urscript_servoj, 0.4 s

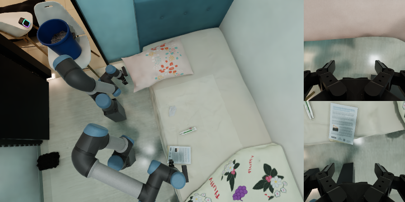R joints -220 -105 112 -96 -90 -30, 375 -388 303, 0 0 -100, -17 -98 0, 85. L joints -152 -91 161 -176 -96 20, 208 482 34, 30 4 -95, 12 -99 0, 85. Camera 296 -181 1401, 7 26 -96, 96 -27 0
servoj([-3.8329, -1.8390, 1.9464, -1.6749, -1.5699, -0.5205]) # right
rq_move(0) # right
servoj([-2.6546, -1.5930, 2.8064, -3.0697, -1.6776, 0.3548]) # left
rq_move(0) # left

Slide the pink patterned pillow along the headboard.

servoj([-2.6666, -1.5725, 2.7989, -3.0800, -1.6755, 0.3485]) # left
